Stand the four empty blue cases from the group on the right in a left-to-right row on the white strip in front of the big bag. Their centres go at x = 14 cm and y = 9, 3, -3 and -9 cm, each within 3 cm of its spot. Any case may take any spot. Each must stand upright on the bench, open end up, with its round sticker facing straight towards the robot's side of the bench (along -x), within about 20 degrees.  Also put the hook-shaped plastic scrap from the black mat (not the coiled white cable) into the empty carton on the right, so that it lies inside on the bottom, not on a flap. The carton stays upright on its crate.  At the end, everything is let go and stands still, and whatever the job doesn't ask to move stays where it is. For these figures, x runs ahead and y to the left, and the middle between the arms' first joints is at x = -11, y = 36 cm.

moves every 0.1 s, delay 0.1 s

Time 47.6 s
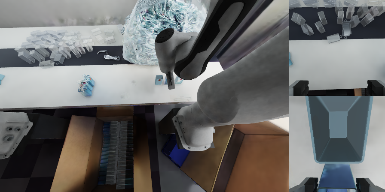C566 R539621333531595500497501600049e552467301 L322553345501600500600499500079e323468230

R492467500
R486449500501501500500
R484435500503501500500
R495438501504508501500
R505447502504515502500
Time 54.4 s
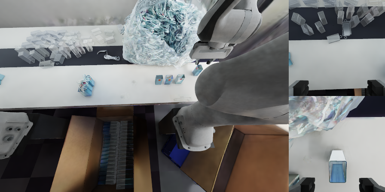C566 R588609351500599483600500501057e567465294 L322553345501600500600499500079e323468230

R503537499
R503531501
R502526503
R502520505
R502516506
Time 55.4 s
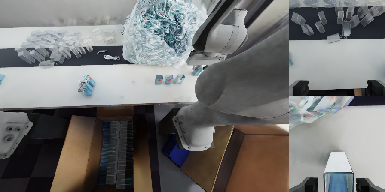C566 R588619349500598483600500501048e569469305 L322553345501600500600499500079e323468230

R502504501499500500494
R501500500500500500494
R501498500500500500494
R500496499501500500494
R500496499501500500494
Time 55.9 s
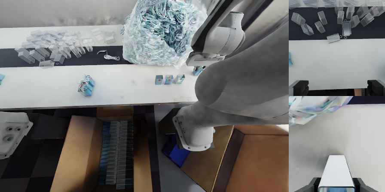C566 R589621350500598481600500501030e570471308 L322553345501600500600499500079e323468230

R499496499501500500495
R499496498500500500495
R499479498500496500507
R499462498500492500500
R496445497500484500500
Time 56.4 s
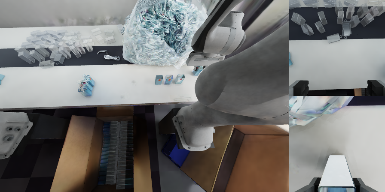C566 R589620350500598482600501502029e569470306 L322553345501600500600499500079e323468230

R493432495500478499500
R480432489501475499500
R467438482501474499500
R456454478501475499500
R452467476500476499500
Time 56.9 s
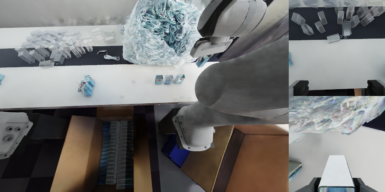C566 R585601352504598483596501529030e565463286 L322553345501600500600499500079e323468230

R452479476500477499500
R454487477499477498500
R455492478499478498500
R455494479499478498500
R455495479500478499500
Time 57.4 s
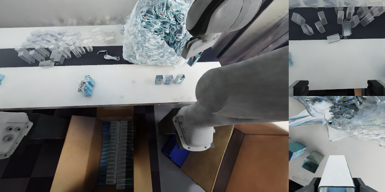C566 R566594347509598485584501555030e560461271 L322553345501600500600499500079e323468230

R455495479500478499500
R454495479500479499500
R454496480500479500500
R454496480500480500500
R454496480500480500500
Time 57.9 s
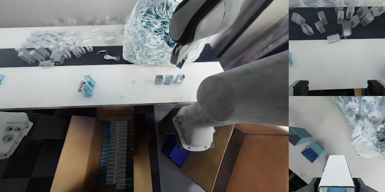C566 R549594343514598488565500576030e559461267 L322553345501600500600499500079e323468230

R455496480500480500500
R455496480500480501500
R456496481500480501500
R456496483500479501500
R455496485501479501500
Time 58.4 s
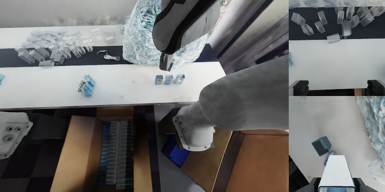C566 R531594338517598491542501591030e558461266 L322553345501600500600499500079e323468230

R453496487501480501500
R452498487500480501500
R452501488499480500500
R454511489499480500500
R457522490498480500500
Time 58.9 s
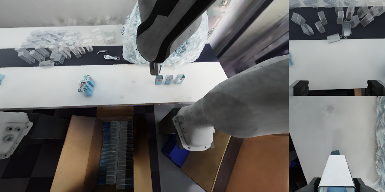C566 R515592333518598499516498599030e556461266 L322553345501600500600499500079e323468230

R469537494497483500500
R480548497497487499500
R490553500497492498500
R494551501497497498500
R495544502
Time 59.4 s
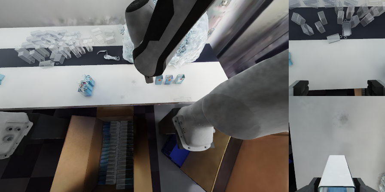C566 R506603331517598502496499600030e549462278 L322553345501600500600499500079e323468230

R495536503
R496530504
R497525504
R498521504
R498518503
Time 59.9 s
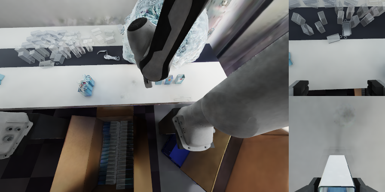C566 R505614331518598500495501600030e543466293 L322553345501600500600499500079e323468230

R498517503
R498517502
R498517501
R497516500
R497513500
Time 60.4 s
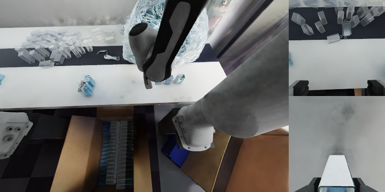C566 R506618331517598500496501600030e541468298 L322553345501600500600499500079e323468230

R497510500
R497508501
R497507501
R498506501
R498505500
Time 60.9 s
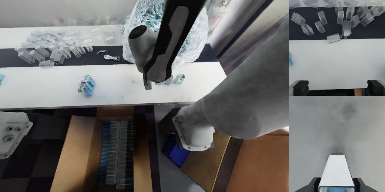C566 R505620331518598500496501600030e540470301 L322553345501600500600499500079e323468230

R499503500
hold
hold
R501498500
R501498500
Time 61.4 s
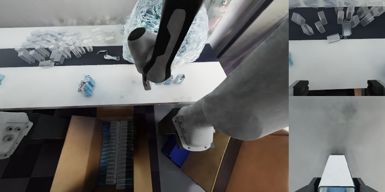C566 R505621331518598500497501600030e539470302 L322553345501600500600499500079e323468230

R501498500
R501498500
R501498500
R501498500
R501498500
R501498500
R501498500
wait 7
R501498500500500500519
R501498500500500500519
R501499499500500500513
hold
R501500498
R501500498
R498484498
R494468498
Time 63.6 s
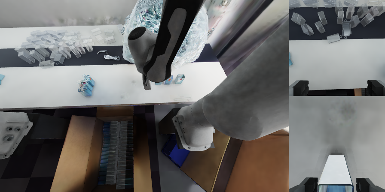C566 R505621332518598500497501600049e540470300 L322553345501600500600499500079e323468230

R490448499
R489434500501500500500
R480438502502500501500
R471449504502501502500
R463468505501501503506
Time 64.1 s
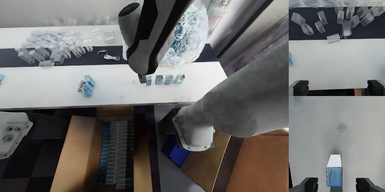C566 R499603333517599500499500600049e545464285 L322553345501600500600499500079e323468230

R455484507498501504506
R448495509496502504507
R445501510495503504505
R441507510495504504507
R439511510494504504506
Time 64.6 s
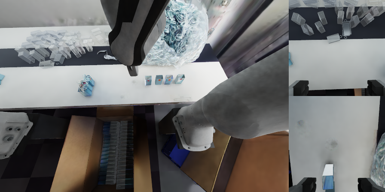C566 R487594337512599505499495600054e546463280 L322553345501600500600499500079e323468230

R439513512494504503506
R441513515494504503505
R442513520495504503507
R444514523495504502506
R446515526496504502507
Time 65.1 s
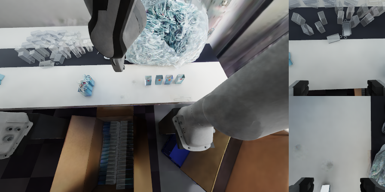C566 R469593342505600503503497600060e540466290 L322553345501600500600499500079e323468230

R448516529496504502505
R450518532497504502506
R452519534497503502505
R455520537497503501507
R457520539497503501506
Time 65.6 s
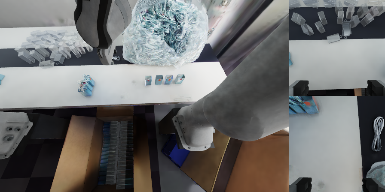C566 R454593352499600502506498600066e534472301 L322553345501600500600499500079e323468230

R459521541498504501507
R460522543498504502505
R462523543498503502506
R463523544498503501505
R464523544498503501500
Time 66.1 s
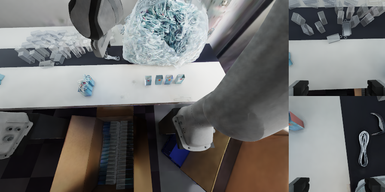C566 R443595366494600502510499600072e528479311 L322553345501600500600499500079e323468230

R464524545499502501500
R463524545499502501500
R464525545499501502500
R464525545499501502500
R464525545
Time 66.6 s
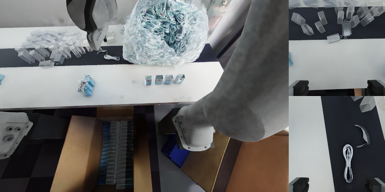C566 R434596381490599502515499599073e523489320 L322553345501600500600499500079e323468230

R464526545499500501500
R464527545499500502500
R471526533
R474531529499500501500
R477534524
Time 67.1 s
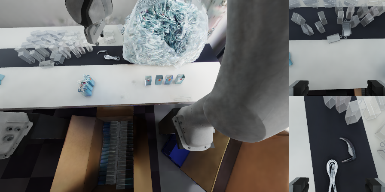C566 R425598396485599503517499599073e519500327 L322553345501600500600499500079e323468230

R478534522499500500500
R482531517
R484531513
R487531510
R488530508499499499500
